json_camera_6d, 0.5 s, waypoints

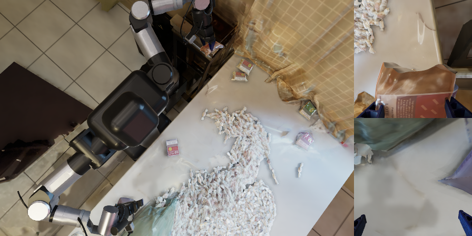R -233 455 1224, 24 11 96, -94 28 20, 97. L 163 -368 1199, 20 59 78, -51 -61 60, 58. Camera 1411, 0 -20 -98
{"right": {"position": [-0.233, 0.455, 1.224], "rotation": [0.244, 0.954, -0.173, -0.939, 0.277, 0.204], "gripper": 0.097}, "left": {"position": [0.163, -0.368, 1.199], "rotation": [-0.834, 0.521, -0.179, -0.512, -0.613, 0.601], "gripper": 0.058}}

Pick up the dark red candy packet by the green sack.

{"right": {"position": [-0.302, 0.506, 1.234], "rotation": [-0.207, 0.974, -0.094, -0.978, -0.202, 0.060], "gripper": 0.098}, "left": {"position": [0.178, -0.509, 1.231], "rotation": [-0.712, 0.696, -0.091, -0.686, -0.662, 0.301], "gripper": 0.018}}
